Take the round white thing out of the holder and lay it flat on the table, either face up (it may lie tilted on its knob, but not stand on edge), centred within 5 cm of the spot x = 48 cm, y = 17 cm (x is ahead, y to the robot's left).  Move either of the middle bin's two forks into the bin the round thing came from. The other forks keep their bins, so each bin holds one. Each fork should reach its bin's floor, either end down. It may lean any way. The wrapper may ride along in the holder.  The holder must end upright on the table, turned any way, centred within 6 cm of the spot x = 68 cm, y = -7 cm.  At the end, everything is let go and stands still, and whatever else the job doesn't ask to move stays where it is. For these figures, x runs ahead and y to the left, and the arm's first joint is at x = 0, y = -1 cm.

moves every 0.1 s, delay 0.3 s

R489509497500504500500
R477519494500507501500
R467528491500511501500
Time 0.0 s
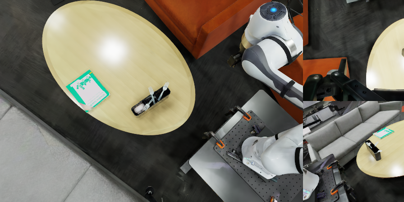C577 R595738343512599497413509451088e646657240

R470524492499509501500
R469525492499510502500
R467526492500511502500
R463529491500513503500
R471523492500510502500
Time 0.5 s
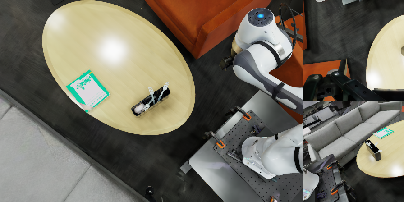C577 R588745340512599496410509458088e644656243

R470524492500510502500
R467525492500512502500
R463529490500513503500
R470523492499510502500
R470524492499511502500
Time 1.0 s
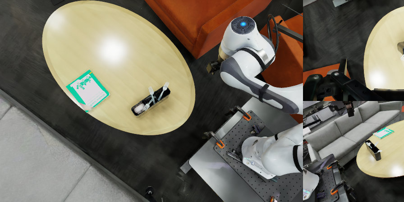C577 R577754338510599494405508470088e639655248

R467525492499512502500
R463528491499513502500
R470523492499510502500
R468524492499511502500
R466525492500512502500
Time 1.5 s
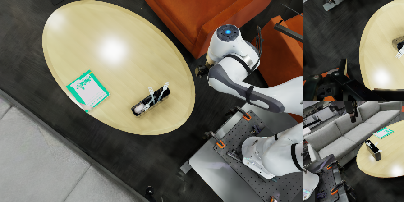C577 R565764334508599492402507482088e633655253

R462527491500513502500
R469522493499510502500
R467523493499511502500
R465524494499512502500
R459526493499513502500
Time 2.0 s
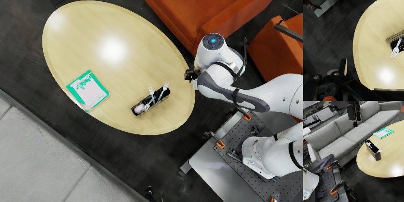C577 R555774331506599491400506494088e627656259

R466520495499510502500
R465522494498511502500
R463524494498512502500
R459527493498513502500
R466521495499511502500
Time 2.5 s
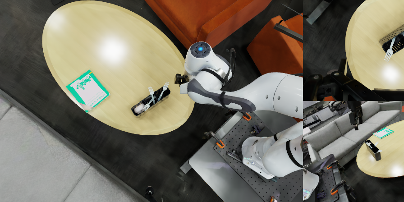C577 R545783328504599491400505506088e620657265

R465523494499511502500
R463525494499512502500
R459528493498514502500
R456531492498514502500
R455533492498515502500
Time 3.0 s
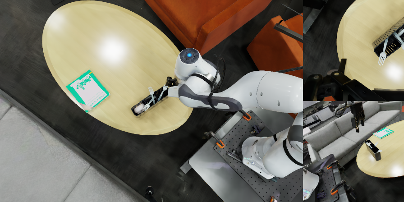C577 R534791325501599490402503519088e612661272

R457533492498514502500
R458534492498513502491
R458534493498511502491
R458533493499510502493
R458535493499510501492
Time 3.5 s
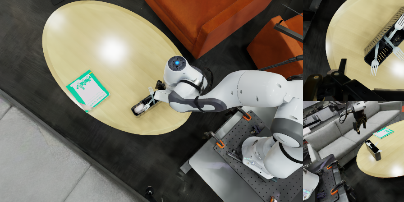C577 R521803322498599489406502533086e602666278

R459536494499510501492
R462534496499509501494
R463535498500509501492
R463536498500510501492
R465534499500509501492
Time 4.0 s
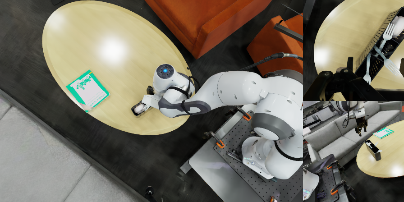C577 R508815317495599488410501543071e592675283

R468533499500508500494
R471531500500508500494
R475527501500507500495
R478523502501506501500
R483517503501505501500
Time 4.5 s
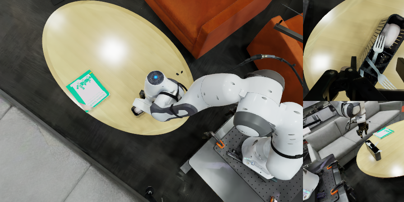C577 R499826315494599487413501550059e583683286

R487515504501504501500
R490513504501503500500
R492512504
R493511504
R493511503
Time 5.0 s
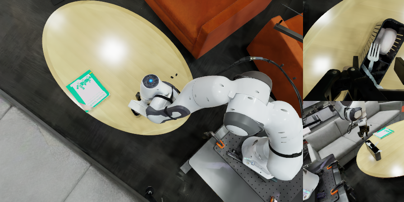C577 R493834314493599488416501554057e577690288

R494511503
R494510503
R495507504
R495505504
R495503504
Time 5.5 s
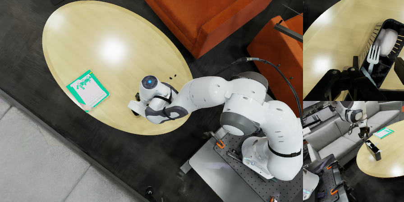C577 R493837314493599488416501554057e576693288

R495501504
R495501503
R496501503
R497502502
R498502501
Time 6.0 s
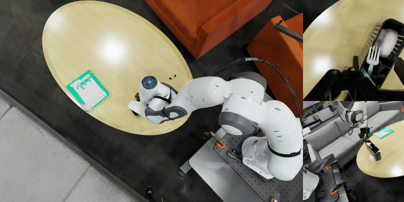C577 R492838314493599488416501554057e575694288

hold
hold
hold
hold
hold
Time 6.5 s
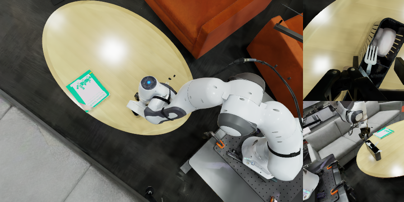C577 R492839315493599489417500555057e574695288

hold
R500513500499502500500
R499524500
R499530500500503500500
R498531501
R498528501
R497522500
R497517501
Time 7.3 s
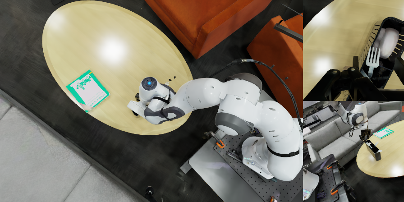C577 R492845315493599489418501557057e572698289

R497513501
R497511501
R497510501
R498508500
R498508500
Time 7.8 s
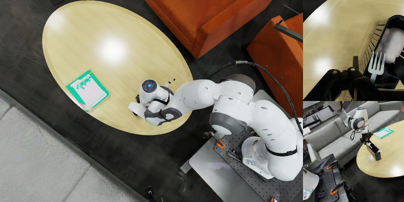C577 R492852315493599489419501558057e570703290

R499508500
R499506500
R499504500
R499502500
R498500500
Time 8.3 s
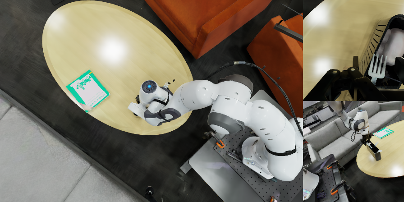C577 R492855315493599489419501558057e569706290

hold
hold
R500500500500500500460
R501501500500500500460
R501501500500500500460
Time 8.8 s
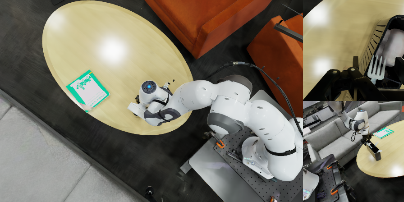C577 R491855315492599489419500558057e569706290

R501500500500500500460
R500500500500500500467
R500499500500500500476
R500500500500500500479
R500500500500500500479
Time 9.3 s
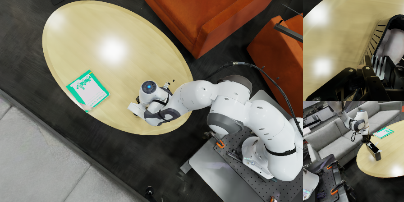C577 R491856315492599489419500558021e569707290

R500500500500500500479
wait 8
R499485498
R498471496
R495453488
R494438480
R503428470502497497490
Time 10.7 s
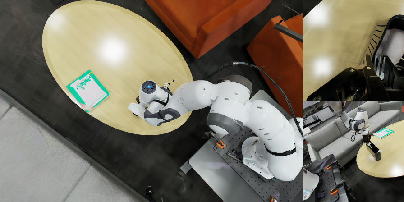C577 R490855315492599489419500558021e569704289

R512424463506494495490
R530431466511490493490
R545440472515487491490
R559462488516486491490
R567481503515487491490
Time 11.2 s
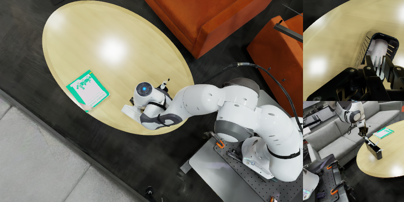C577 R484836309490599493417496555021e572695282

R569495514514488492490
R553500513510492495490
R549502512509492496490
R548503511510491496490
R551503513511489496490
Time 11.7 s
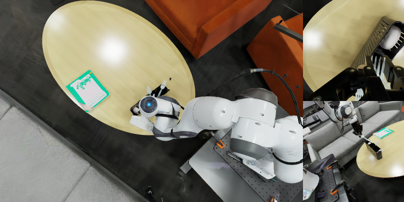C577 R498826306499599510409495540021e577681270

R544501508509491497490
R544503508509491497490
R545505510509490497490
R549508512510489497490
R540508507508491497490
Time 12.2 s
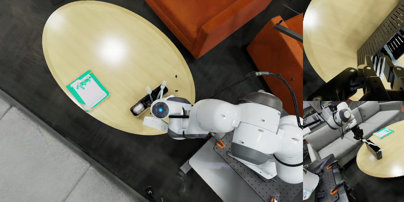C577 R513830313502597524404495529021e578680265

R539514508507492497490
R537519510507492497490
R540525515507492497490
R533521510505493497490
R532525511505494497490
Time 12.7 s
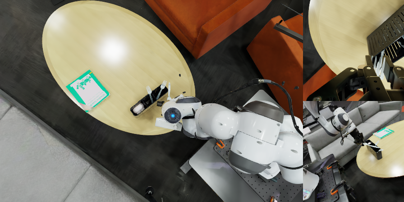C577 R526833319502594535402495518021e575681258

R531529513504494497490
R534533516505494497490
R528528512503495497490
R529531513504495497490
R529533514504495497490
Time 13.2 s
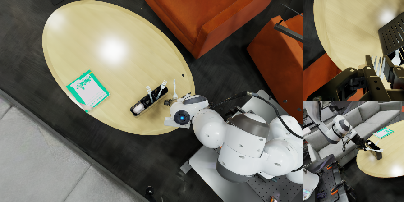C577 R536841325501591542401495512021e567691251

R531537518505494497490
R526531515504496497490
R526534516504496497490
R525537517504495497490
R527540520505495497490
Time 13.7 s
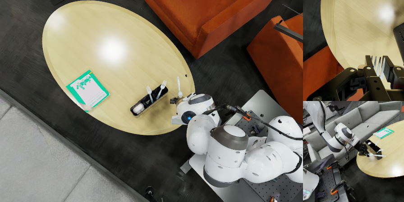C577 R544849330500588547400497506021e560706245

R524533516504496497490
R523538513502497497490
R521540510501498498490
R520541507
R517542502e497535514
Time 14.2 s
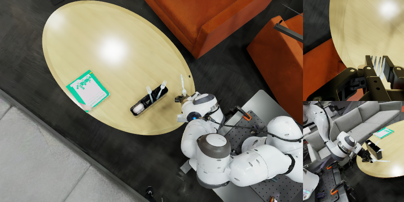C577 R551861337499585553400499501021e555727241

R515539499497500498490e498527517
R512535497496500498490
R510529497496500498490
R510525498496500498490
R510523497496500498490
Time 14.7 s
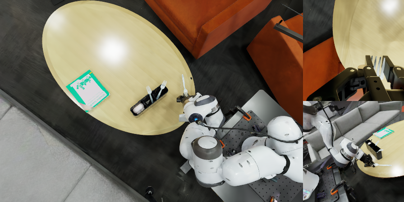C577 R554872340499584555400499500021e554740240

R511522497496500498490
R512521497497501498490
R513520496497501498490
R513520496497501498490e498501520
R513517496496501498490e497499520
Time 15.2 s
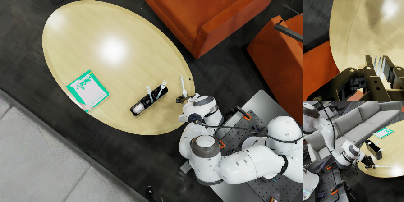C577 R553876340499584554400499499021e554744242

R513515495496501498490
R513512496496501497525
R512510496496501497525
R513510496496500497525
R513510496496500497516
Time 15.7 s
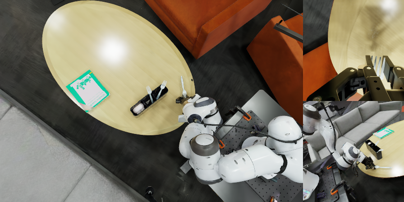C577 R553879340498584555400498500021e554746243

R511508496497501498507
R506505497
R502501497
R499499497
R499498497
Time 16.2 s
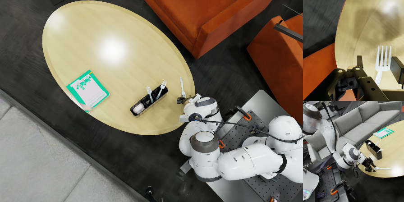C577 R557881340500585553400500500046e554746245

R500498498
R501498499
R502498500
R503498500
R503498500
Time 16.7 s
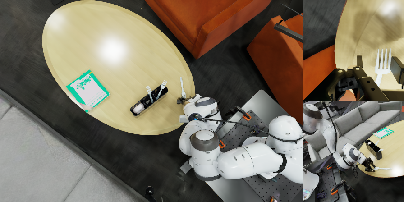C577 R556882339500585552400500500046e554746246

R503498500
R502498500
R501499500
hold
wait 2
R501476498498502500513
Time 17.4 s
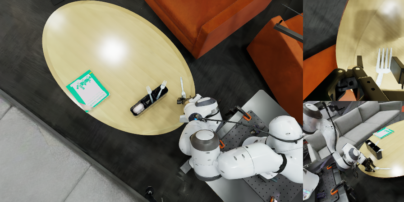C577 R556881339500585552400500501046e554744246

R501453496496504501513
R497433494494506502523
R495423492492507503514
R487428488489510504518
R480437484486513504509
R470451481484515505509e539396559
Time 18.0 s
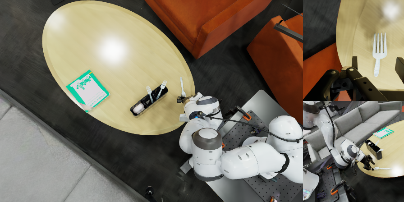C577 R555868339499587550400497504068e555730250

R462461481483515506500
R464471483485513506500
R462475486486513506500
R460480488487513506500
R462486489488512505500
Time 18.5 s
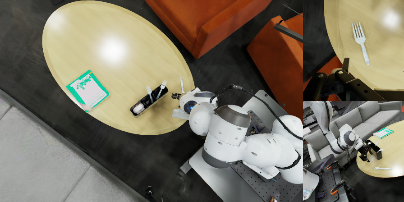C577 R544851333500594534403492522081e564699265

R460489491488513505506
R459492491488515505506
R463496492489514504505
R461500491488515504500
R459504490486516504500
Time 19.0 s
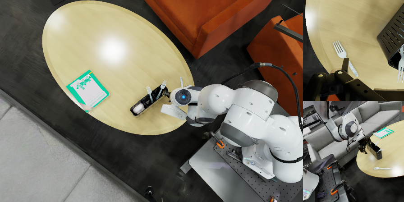C577 R529842329495598519408489538087e577686280

R464507491487514503500
R461511493486515503500
R458516493485516504500
R463520493487514503500
R461525493487515503500
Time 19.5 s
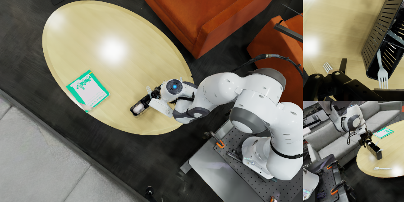C577 R516838326490599506416488553087e583685289

R462528492486515503500
R462529492486515503500
R471528494489512502500
R475527495490511501500
R478527494491510500500
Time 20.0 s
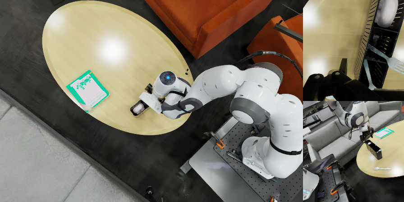C577 R502837325482598493426492567087e585689297

R479525493491510500500
R481525493492509500500
R484524493492509500500
R486524494492508499500
R487524494493508499500
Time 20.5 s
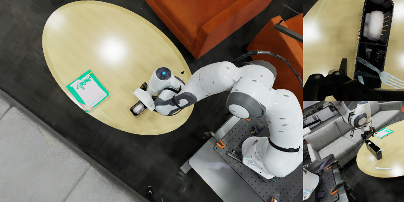C577 R494838325478597487432494573087e584695301

R488524494493508499500
R489524493493508499500
R492524492494507498500
R495523493494506498500
R497523493495506497500
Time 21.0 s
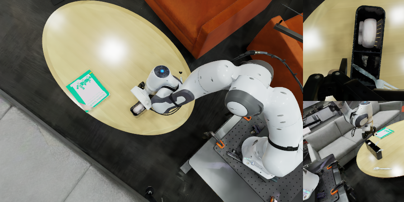C577 R490839325475595484435495576087e584698303

R498522493495506497500
R498522493496505497500
R498522493496505497500
R498520494497505498500
R498516495498504498500
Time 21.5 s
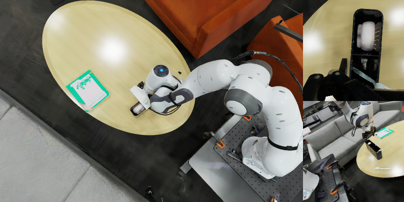C577 R489840325474595483436496576087e583699304

R498509497499503499500
R498503499
hold
R501497502
R502497502
